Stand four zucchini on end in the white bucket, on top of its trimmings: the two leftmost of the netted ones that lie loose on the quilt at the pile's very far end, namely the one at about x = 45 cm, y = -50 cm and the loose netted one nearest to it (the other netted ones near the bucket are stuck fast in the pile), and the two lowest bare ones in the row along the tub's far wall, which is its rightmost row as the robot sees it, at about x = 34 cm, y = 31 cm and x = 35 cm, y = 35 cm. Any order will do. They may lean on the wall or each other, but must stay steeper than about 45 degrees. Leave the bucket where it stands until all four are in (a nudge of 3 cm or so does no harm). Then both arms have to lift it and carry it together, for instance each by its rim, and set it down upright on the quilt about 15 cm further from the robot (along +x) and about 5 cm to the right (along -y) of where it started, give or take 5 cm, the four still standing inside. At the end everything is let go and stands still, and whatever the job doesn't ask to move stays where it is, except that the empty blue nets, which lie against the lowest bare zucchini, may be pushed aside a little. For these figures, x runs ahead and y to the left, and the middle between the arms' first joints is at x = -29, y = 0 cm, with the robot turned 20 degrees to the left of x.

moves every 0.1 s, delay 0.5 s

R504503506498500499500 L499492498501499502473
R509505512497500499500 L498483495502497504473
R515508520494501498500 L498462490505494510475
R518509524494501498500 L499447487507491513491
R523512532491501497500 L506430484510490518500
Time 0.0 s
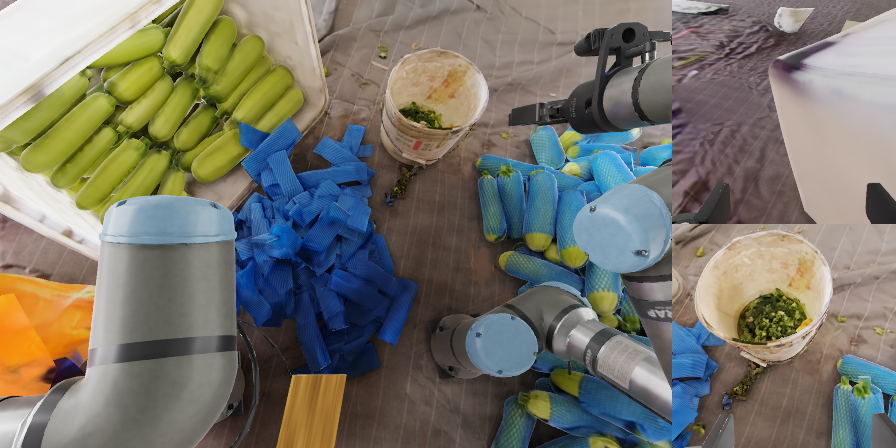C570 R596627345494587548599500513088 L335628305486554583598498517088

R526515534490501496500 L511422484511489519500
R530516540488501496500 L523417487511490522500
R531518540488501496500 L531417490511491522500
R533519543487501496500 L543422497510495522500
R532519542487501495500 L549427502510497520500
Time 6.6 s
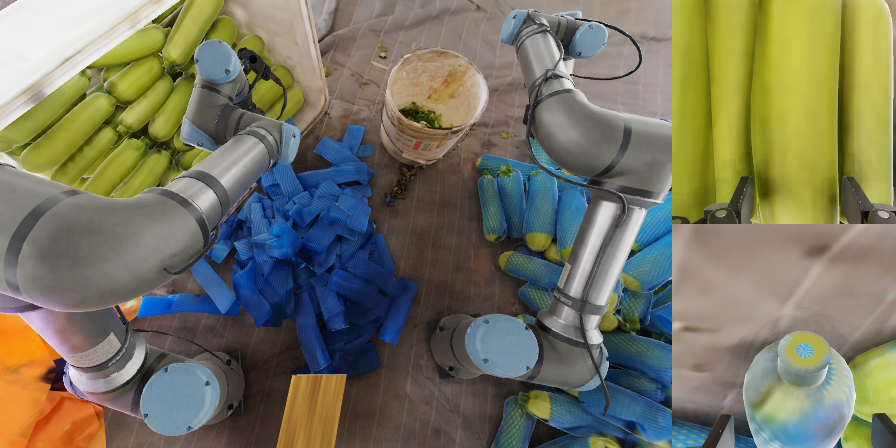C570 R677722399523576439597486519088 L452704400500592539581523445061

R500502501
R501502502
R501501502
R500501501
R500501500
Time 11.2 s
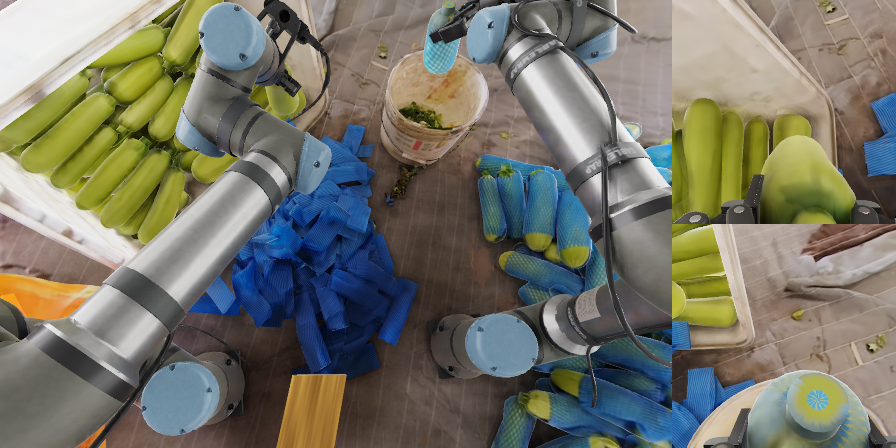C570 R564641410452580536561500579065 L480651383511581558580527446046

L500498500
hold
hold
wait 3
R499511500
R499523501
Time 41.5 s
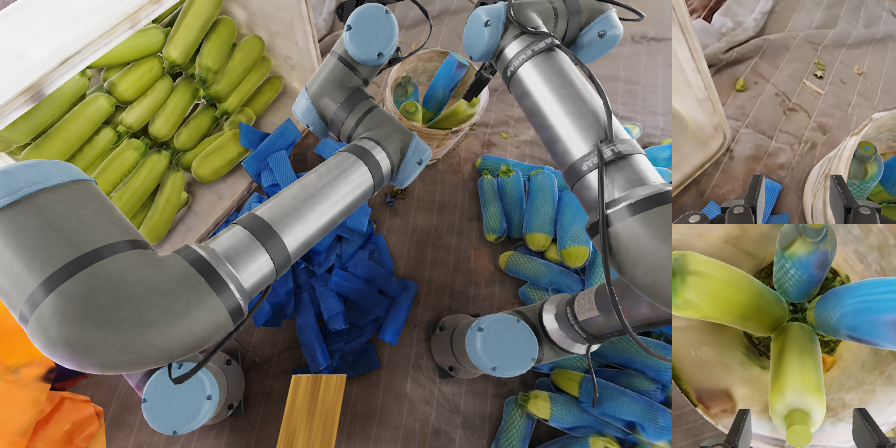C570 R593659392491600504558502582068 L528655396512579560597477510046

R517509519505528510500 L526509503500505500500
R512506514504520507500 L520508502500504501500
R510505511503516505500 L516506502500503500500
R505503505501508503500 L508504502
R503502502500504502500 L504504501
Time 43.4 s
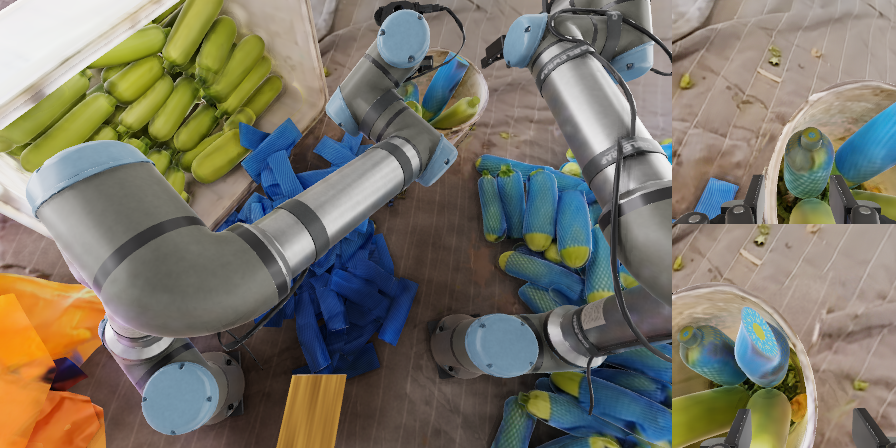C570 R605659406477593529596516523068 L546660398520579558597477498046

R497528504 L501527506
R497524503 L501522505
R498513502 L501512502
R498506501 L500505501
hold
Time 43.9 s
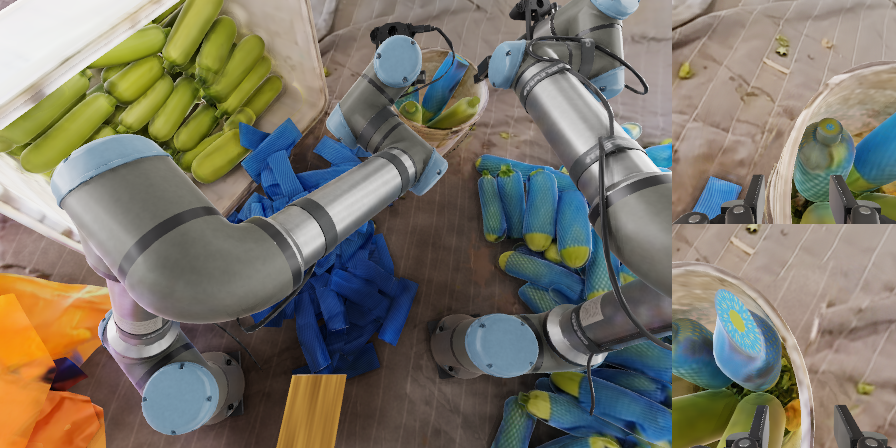C570 R605675407477593530596516523046 L546675400518579559598478500046

hold
hold
hold
hold
hold
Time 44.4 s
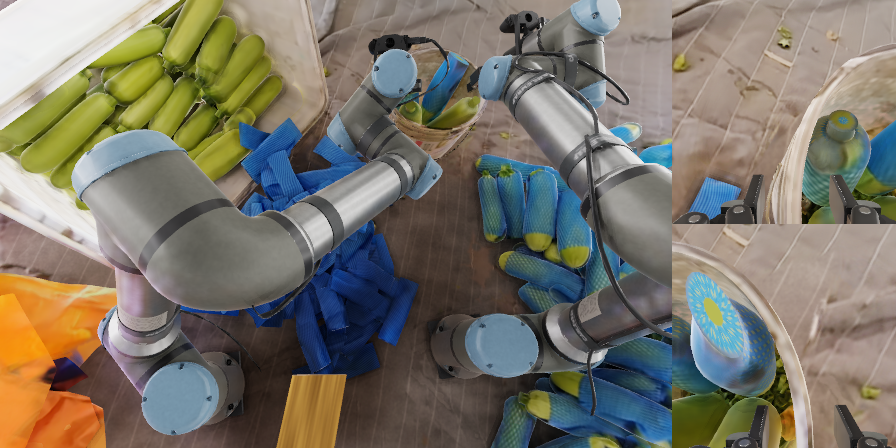C570 R604681408477593530596516523046 L546680402518579559598478500046

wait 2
R500499500500500500460 L500500499500500500460
R501498500499500500460 L500500499500500500460
R500498500499500500460 L500500499500500500460
R500499500499500500470 L500500499500500500471
R500502499500500500485 L500500499500500500486
R502502499500500500492 L500500500500500500491
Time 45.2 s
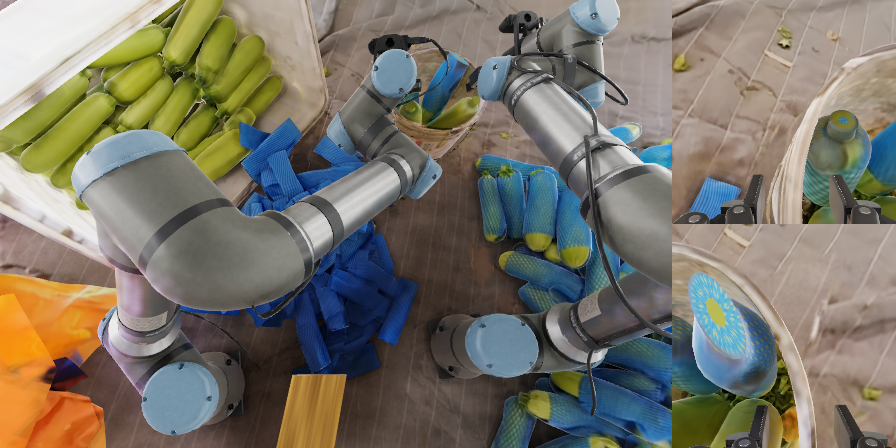C570 R604681408477593530596516523046 L546680402518579558598478500045

R502502499500500500492 L500499500500500500491
R502502499499500500492 L500499500500500500491
R502502499
R502502499
R502502499
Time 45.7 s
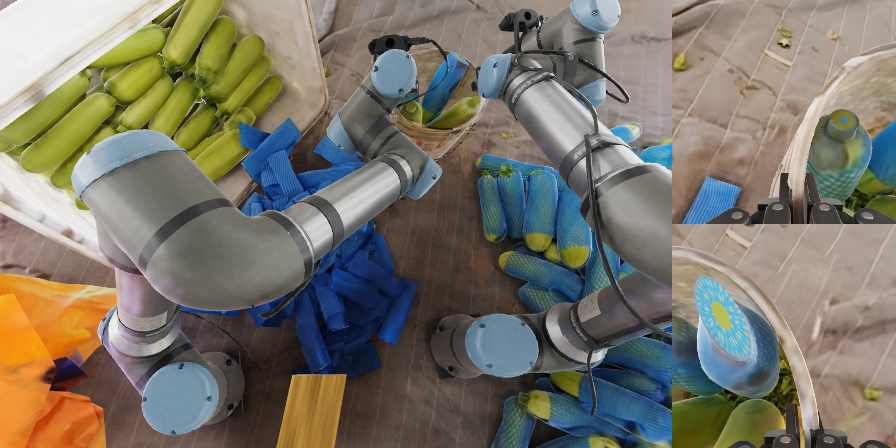C570 R604680408477593530596516524008 L546681401518579558598478500010

R502502499
R502502499
R502502499
R501496501 L500495500
R500490502 L500491500
R500483503 L501484502
R501477504 L501476504
R504472508 L504471508
R506471510 L506469511
R512475520 L512473520
R515483526 L516481527
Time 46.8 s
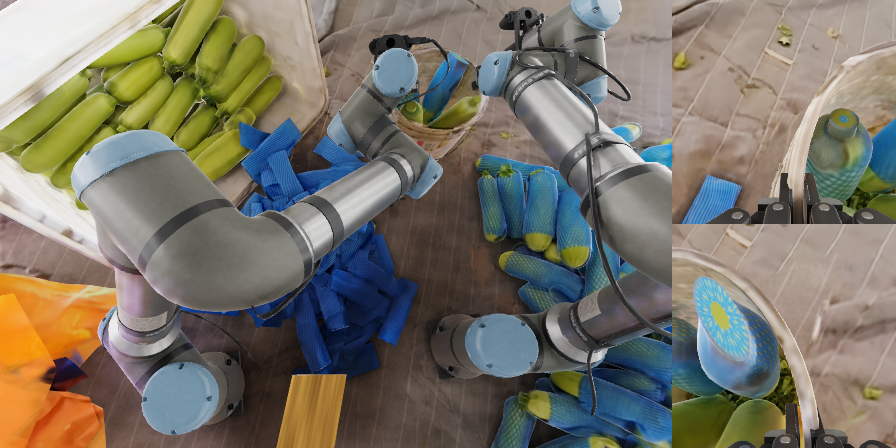C570 R604678409477593528596516523008 L546680401518580558598479500009

R520491535 L521490536
R522495537 L523494539
R524498541 L524497542
R524499541 L524498542
R523500539 L523499540
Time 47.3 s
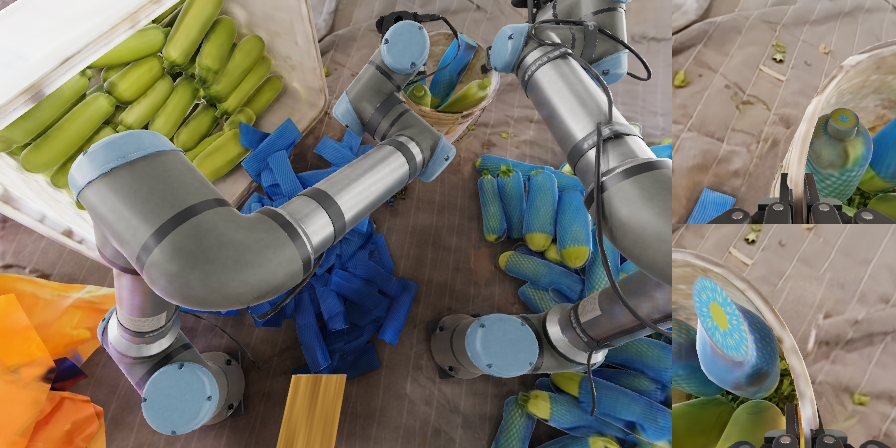C570 R607668415477593529596516523008 L549669408518580558598479500009

R522501536 L523500537
R518507529 L518507530
R514514525 L515513526
R508520514 L509520515
R505520509 L506520510
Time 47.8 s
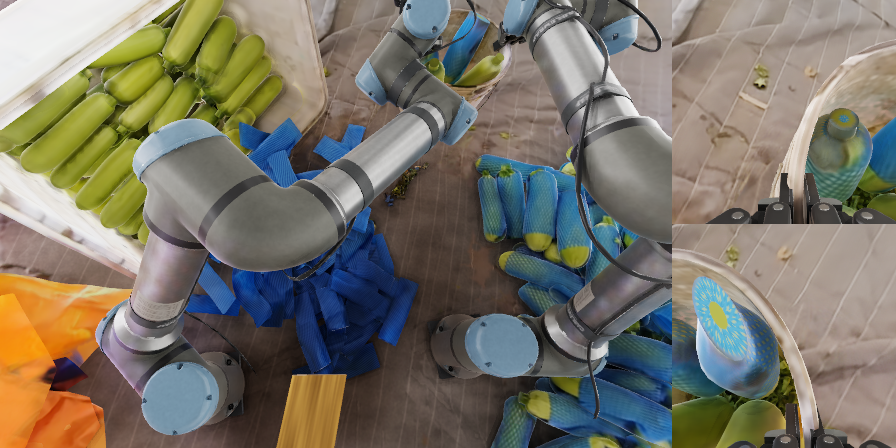C570 R617668433477593529596516523008 L559669426518580558598479500009

R502518503 L503518503
R501516503 L502516503
R500512502 L501511502
R500509502 L501508502
R500504501 L501504501
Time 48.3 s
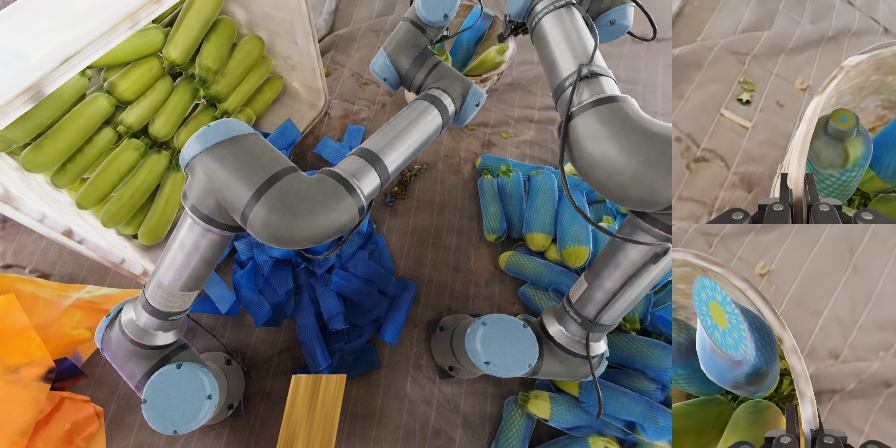C570 R623674443477593528596516523008 L565675435518580558598479500009

L501502501
hold
hold
hold
hold
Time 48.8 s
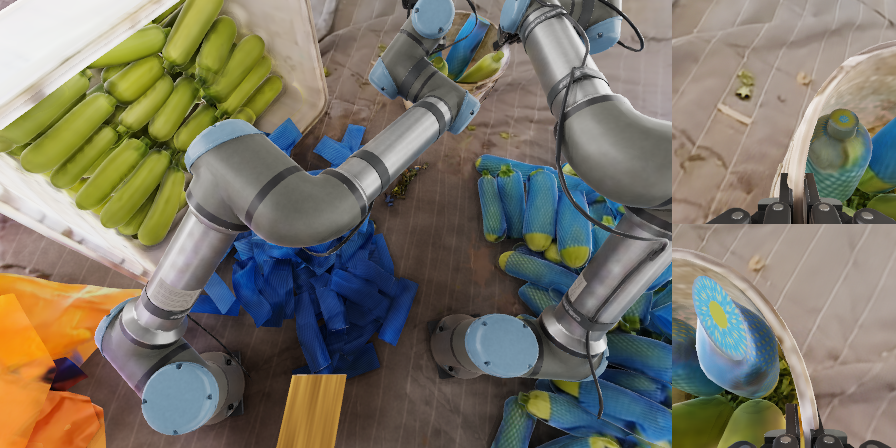C570 R623680443477593529596516523008 L565680436518579558598478500009

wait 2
R499499500500500500539 L500501500500500500537
R499499501500500500539 L500500499500500500537
R499499501500500500539 L500500499500500500537
R500499501500500500527 L500500500500500500525
R502491498500500500515 L498489495500500500513
R504482495 L497480491
R506469491 L494468483
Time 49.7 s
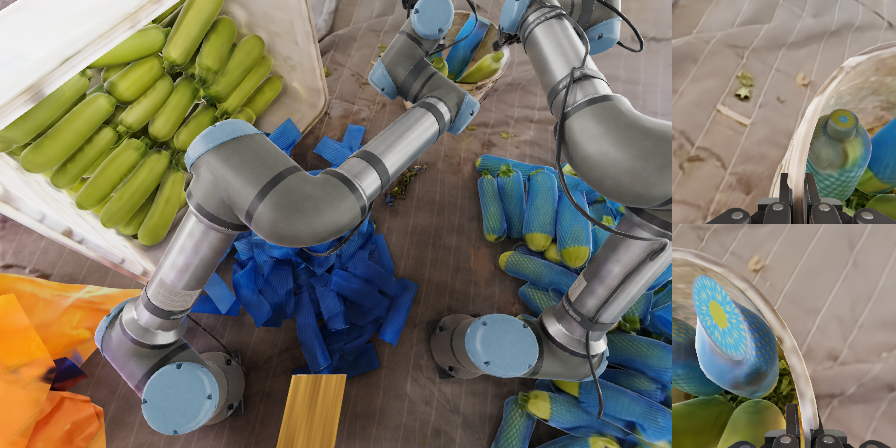C570 R623680443477593529596516523018 L565681436518579558598478500021

R508462489 L493462480
R510456481 L485458471
R511456473 L479458466
R511459469 L476462465
R510466471 L479466470
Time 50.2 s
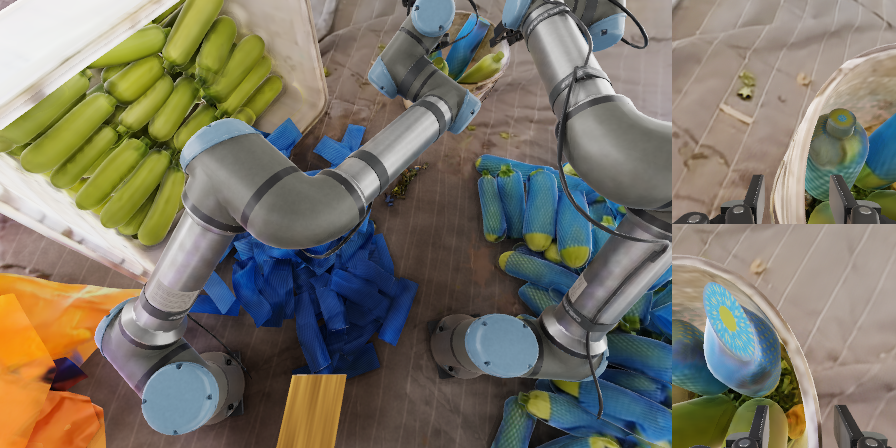C570 R624675442478593529596516523046 L564676433518579558598478500046

R508475478 L484475477
R507481482 L488481482
R504491490 L494490490
R502496494 L497495495
hold
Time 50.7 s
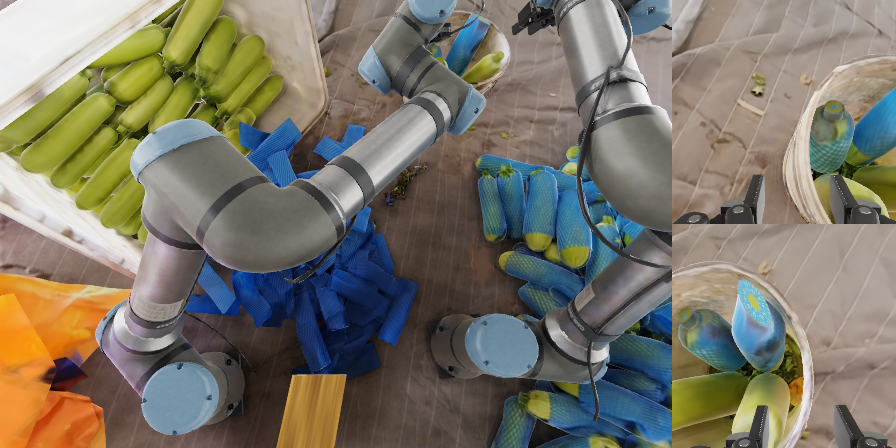C570 R628656432478593529596516523046 L556658420518579558598478500046

hold
hold
hold
hold
hold
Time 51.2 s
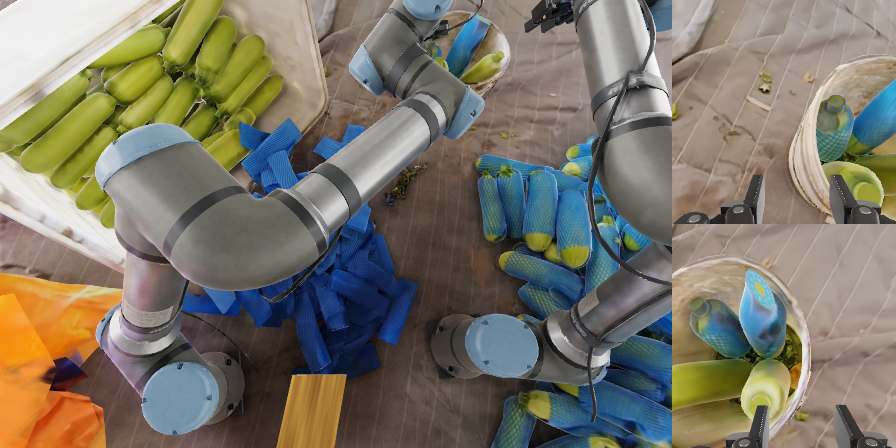C570 R629652428478593529596516523046 L553654415518579558598478500046

hold
hold
hold
hold
hold
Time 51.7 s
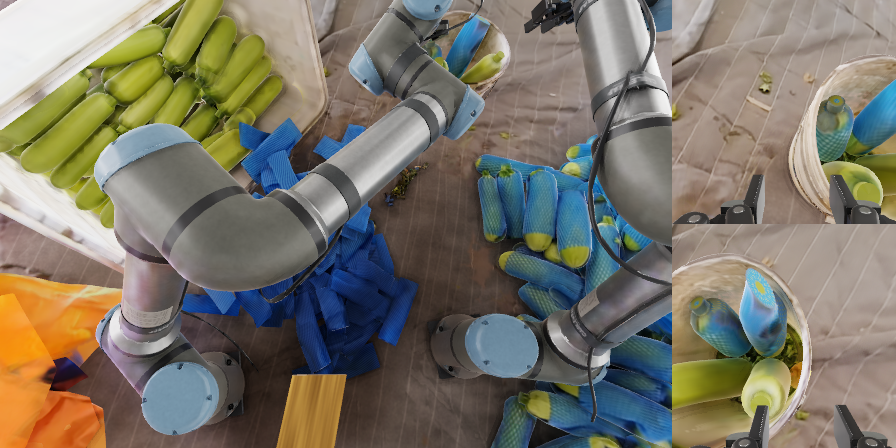C570 R629652428477593529596516523046 L553654415518579558598478500046

hold
hold
hold
hold
hold
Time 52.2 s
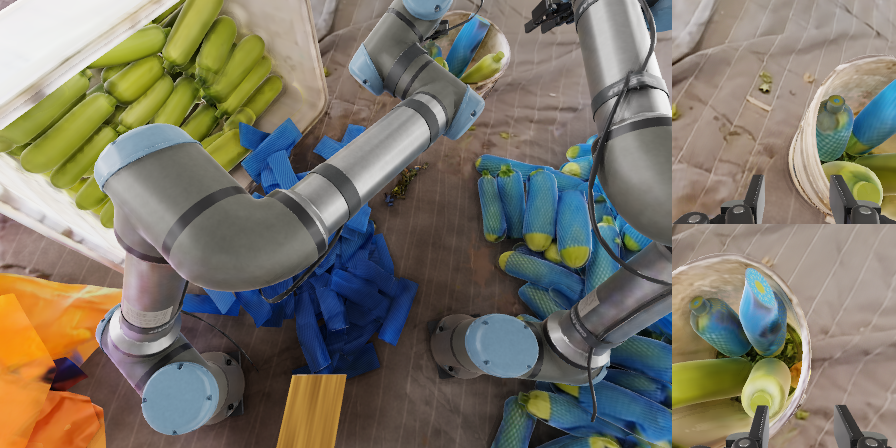C570 R629652428477593529596516523046 L553654415518579558598478500046

done
